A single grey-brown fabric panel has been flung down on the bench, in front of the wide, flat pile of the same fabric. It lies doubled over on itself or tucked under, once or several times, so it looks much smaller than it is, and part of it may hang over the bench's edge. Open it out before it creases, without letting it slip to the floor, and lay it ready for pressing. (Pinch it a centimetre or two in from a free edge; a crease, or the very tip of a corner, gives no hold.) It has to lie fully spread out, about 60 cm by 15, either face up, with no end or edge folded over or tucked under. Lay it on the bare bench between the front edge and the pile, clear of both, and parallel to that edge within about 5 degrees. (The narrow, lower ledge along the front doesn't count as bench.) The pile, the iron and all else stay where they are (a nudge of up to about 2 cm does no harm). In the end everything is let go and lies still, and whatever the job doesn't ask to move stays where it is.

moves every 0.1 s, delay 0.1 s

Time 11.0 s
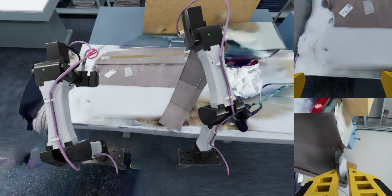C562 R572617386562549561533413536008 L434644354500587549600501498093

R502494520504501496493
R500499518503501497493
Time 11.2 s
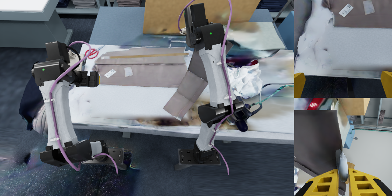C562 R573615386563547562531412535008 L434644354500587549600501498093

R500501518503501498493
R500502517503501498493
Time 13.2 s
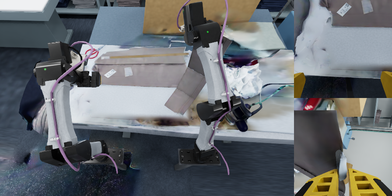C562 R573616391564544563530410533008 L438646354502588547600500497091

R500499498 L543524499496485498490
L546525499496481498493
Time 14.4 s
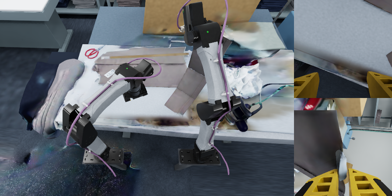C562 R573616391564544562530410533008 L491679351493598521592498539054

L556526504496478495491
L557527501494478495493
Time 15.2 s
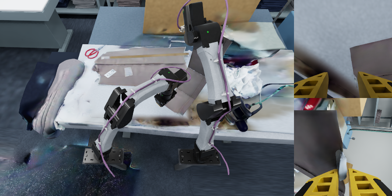C562 R573616391564544562530410533008 L532701353499600508571495570029

L531520491491486499500
L519514489492489501500
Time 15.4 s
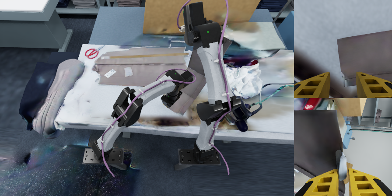C562 R573616391564544562530410533008 L538704354501600506568494574028

L505508488493493503500
L497505487493496504500
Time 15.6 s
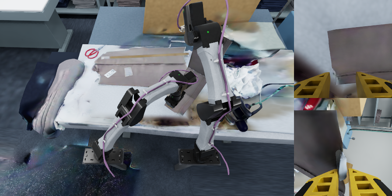C562 R573616391564544562530410533008 L541705354503600505564494577028

L493503487493498505500
L492503488494499505500
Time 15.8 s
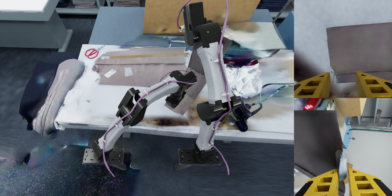C562 R573616391564544562530410533008 L541705353503600505564494577028

L492504488494499506500
L492504488494499506500
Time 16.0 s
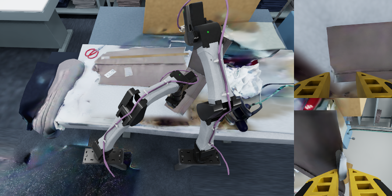C562 R573616391564544562530410533008 L541705353503600504563495577028

L493504489495499505500
L493504491496500504500
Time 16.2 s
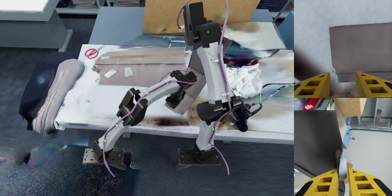C562 R573616391564544562530410533008 L540705352501600502563498578028

L495502494497500503500
L496501497
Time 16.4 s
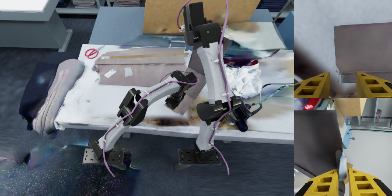C562 R573616391564544562530410533008 L539706351499600501563500578028

L498501499
hold
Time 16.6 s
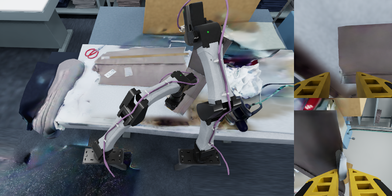C562 R573616391564544562530410533008 L538706350498600499563502578028

hold
hold
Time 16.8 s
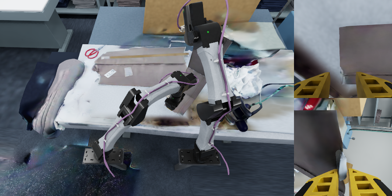C562 R573616391564544562530410533008 L539706350498600500563502578028

L501499501
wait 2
L501506502
L501512502
L501524503501499500500
L500536503
L500539503501498500500
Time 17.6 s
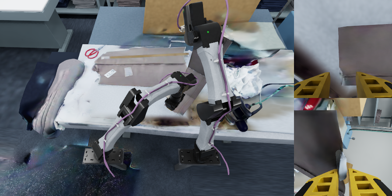C562 R573616391564544562530410533008 L538710350497600499563502578028

L502536505
L504525506502499498500
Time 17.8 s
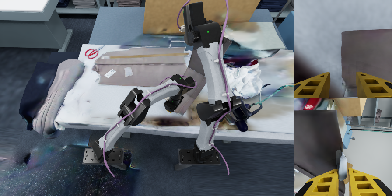C562 R573616391564544562530410533008 L538716350496600498562504578028

L503518506502499498500
L502512504
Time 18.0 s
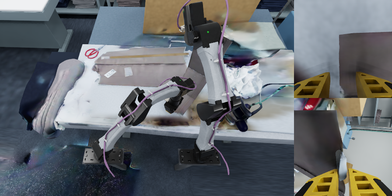C562 R573616391564544562530410533008 L538717350497600499562503578028

L500511503
L499510502501499499494
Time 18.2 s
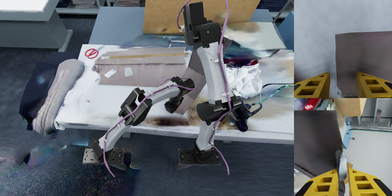C562 R573616391564544562530410533008 L539717351498600500562502578028

L498510502501499500494
L497510501500500500491
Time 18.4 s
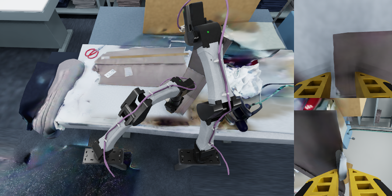C562 R573616391564544562530410533008 L539718351499600500562501579022

L496510500500500501494
L496509500500500501491
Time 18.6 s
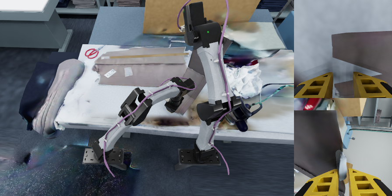C562 R573616391564544562530410533008 L539718351499600500562501579017

L497508501500500501493
L497509501500500501492
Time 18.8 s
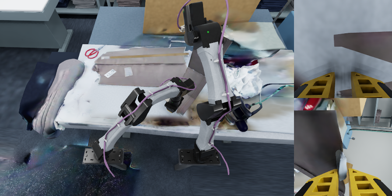C562 R573616391564544562530410533008 L539718351499600500562501579013

L497509501500500501495
L497509501
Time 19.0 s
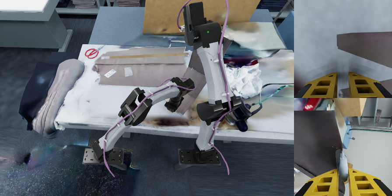C562 R573616391564544562530410533008 L539718351499600500562501579008

L497509501
L497508501500500501492
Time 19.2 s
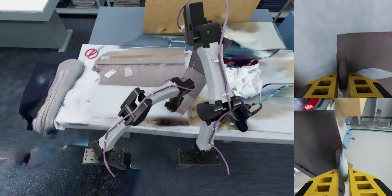C562 R573616391564544562530410533008 L539718351499600500562501579008

L497506501500500501492
L497499500500500501493
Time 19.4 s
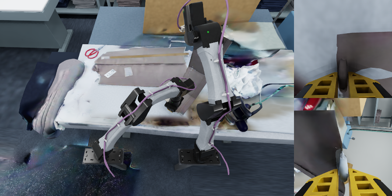C562 R573616391564544562530410533008 L539718351499600500562501579008

L497493500
L497488500
L497484501
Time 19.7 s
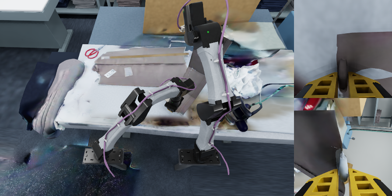C562 R573616391564544562530410533008 L539718351499600500562501579008

L497484501
L497485501
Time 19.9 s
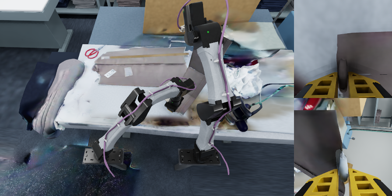C562 R573616391564544562530410533008 L539718351499600499562501579008

L498486501
L499486501
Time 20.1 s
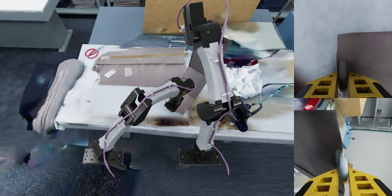C562 R573616391564544562530410533008 L539717351498600499562502579008

L500488502
L500491502
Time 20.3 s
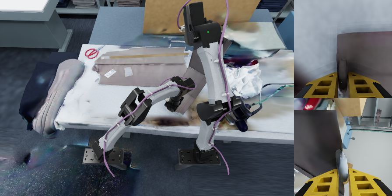C562 R573616391564544562530410533008 L539716351498600499562502579008

L500494501
L500496501
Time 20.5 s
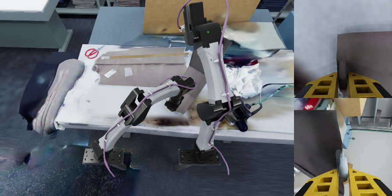C562 R573616391564544562530410533008 L539715350498600499562502579008

L500496501
L500496502
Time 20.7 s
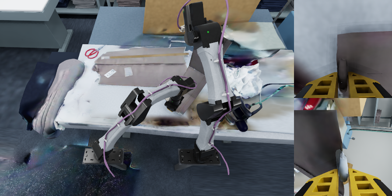C562 R573616391564544562530410533008 L539715350497600499562503579008

L501496502
L501497502
L501497501
L501497501
L501497501
L500497502
L500497502
R501502500 L492497501501503499493
R502505500499502500493 L484497501501506499493
R503512499499504501493 L464498501501513499493
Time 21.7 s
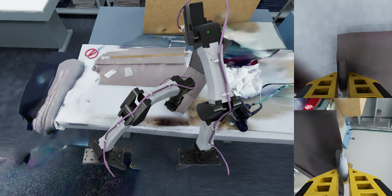C562 R573616391564544562530410532008 L537714349497600499563503578008

R506518499498506501493 L449501504501518499493
R507526498497509502493 L437503506501523499493
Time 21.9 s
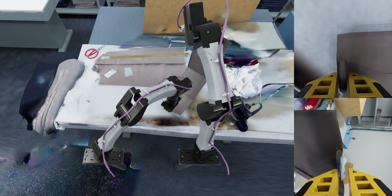C562 R573618391565546561533411532008 L526713349496600497569505572008

R509529497496510502493 L435503509502526497493
R510533494495512502493 L435504510503527497493
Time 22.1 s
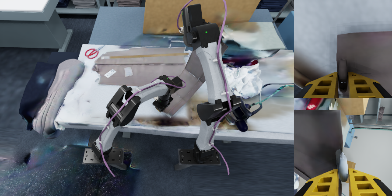C562 R573621390565547559536412530008 L514713349496600497576505565008

R511540492493512502493 L435505510503528497493
R510545490491513503493 L435506511503527497493
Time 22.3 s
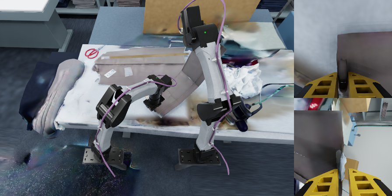C562 R573624390566549557539413530008 L505712350497600498581504558008

R509548489490513505493 L434506512503526498493
R507549486489513507493 L432507513502525498493
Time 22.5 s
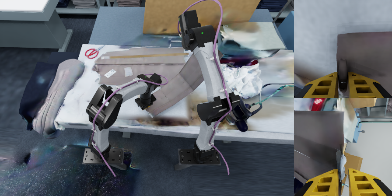C562 R574629388568553551545415528008 L491712352498600498588503548008

R505558485487513509493 L432507514502525498493
R501565483483512512493 L432507515502524499493
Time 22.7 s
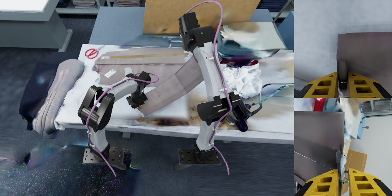C562 R574635386567558546552419527008 L479712355498600499592502540008

R499568482482512514493 L434507514502524499493
R498567480482513516493 L439507514502522499493
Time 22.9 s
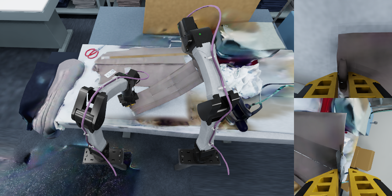C562 R574640385565564542558423527008 L471712357499600499594502534008

R497569478481514517493 L444507513501521500493
R496568476480514518493 L450507512501519500493
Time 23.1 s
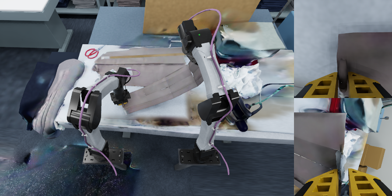C562 R573648382559573535569432525008 L459712359499600499597501526008

R496566475480515519493 L453508512501518500493
R495565474480515520493 L455508513501516500493
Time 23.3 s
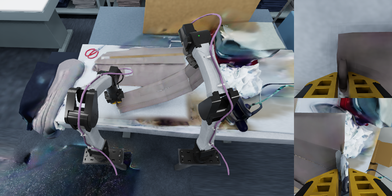C562 R572653381554578530576439523008 L453712360499600499598501521008

R494565472481515520493 L455508515501515500493
R492567470482514521493 L458508517501515500493
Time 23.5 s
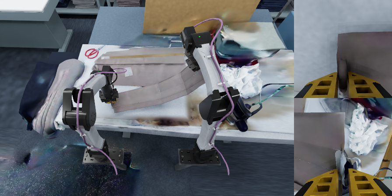C562 R571663377546587519585451520008 L444711362499600501599501514008

R491565469485514522493 L460510518500515500493
R490559470489515523493 L463512516499514500493
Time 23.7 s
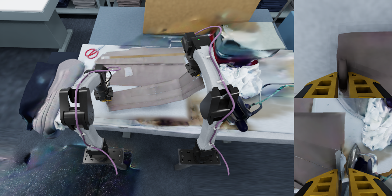C562 R570672374540591510589459519008 L439711365499600502600501510008

R489552470493515524493 L464513514498513500493
R488550472496515523493 L466513513498511499493
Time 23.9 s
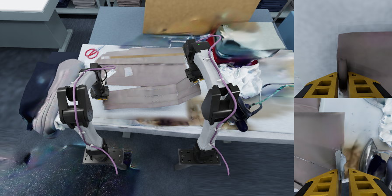C562 R570680370530595505595470512008 L434711367499600502600501504008

R488553473497514523493 L469513511498510499493
R488555477497512521493 L474514509497509499493
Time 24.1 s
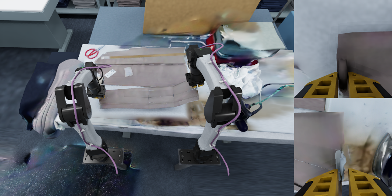C562 R568689365517598502598483503008 L428711369499600503600501499008

R489556480498510520493 L478514507497508499493
R490551485499507516493 L484515506497506499493
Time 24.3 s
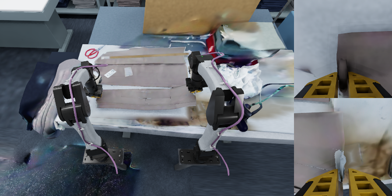C562 R567696362511599500599489498008 L425711371499600503600501496008

R491546489500505512493 L487515504497504499493
R492539493500502508493 L490515502497503499493
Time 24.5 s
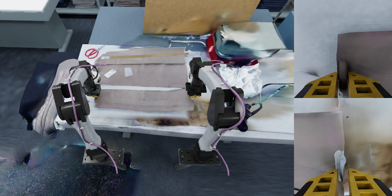C562 R566703360505600500600495495008 L423711371499600503600502494008

R494536494500501506493 L492515502497502498493
R496530494499501505493 L494515501497501498493
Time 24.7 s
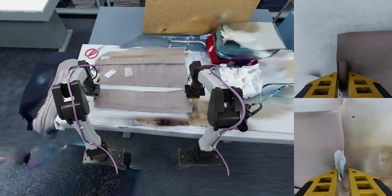C562 R566707360503600502600497495008 L422711372498600503600502494008

R498526492498501504493 L495515502497501498493
R499520492496501503493 L497515501497501498493
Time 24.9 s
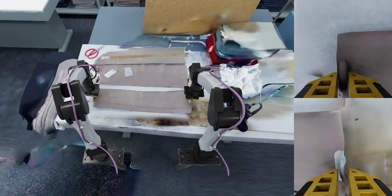C562 R565709361502600504600499495008 L422712372498600503600502494008

R499517489495500502493 L498515501497502498493
R499515488494500502493 L498515500497501498493
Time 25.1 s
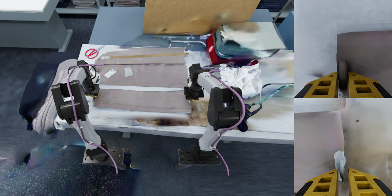C562 R565710361501600505600499494008 L422712372498600503600502494008

R499516487493500502493 L498515500497501498493
R499516486493500502493 L499513500497501498493
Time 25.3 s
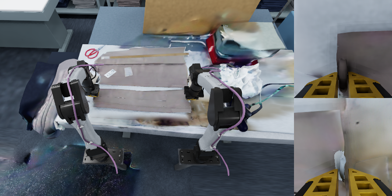C562 R565710361501600505600499494008 L421714372499600501600501494008

R500515486493500502493 L499507502
R500514487494500501493 L500502503
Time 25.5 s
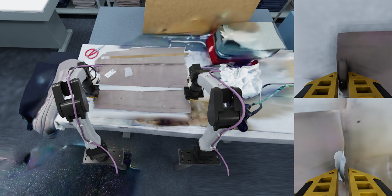C562 R565712360500600503600500494008 L421715371499600499600501494008

R500510491495500501493 L501499503
R500506495497500500493 L501500502
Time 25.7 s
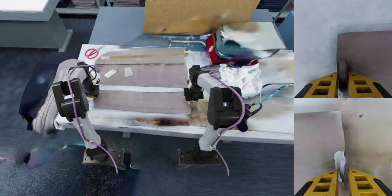C562 R565713359500600502600500494008 L421715371499600499600501493008

R500503497
R500501498
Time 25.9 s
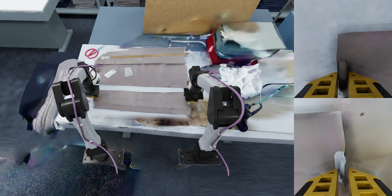C562 R565713359499600501600501494008 L421715371499600499600501492008

R500500498
R500500498
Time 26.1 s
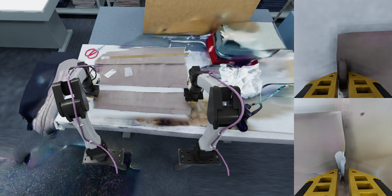C562 R565713359499600501600501494008 L421715371499600499600501492008

R500500498
hold
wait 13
